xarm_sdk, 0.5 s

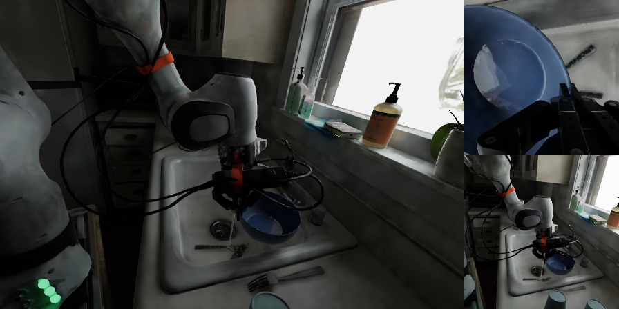R 399 -129 83, 14 -8 -99, -88 45 -16, 5. Camera 122 -419 441, 56 71 -42, 81 -58 11
arm.set_servo_cartesian([399.2, -129.2, 83.1, -171.0, -0.3, -116.9])
arm.set_gripper_position(45)

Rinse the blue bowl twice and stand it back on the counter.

arm.set_servo_cartesian([380.5, -48.2, 61.5, -170.2, 0.1, -106.2])
arm.set_gripper_position(0)
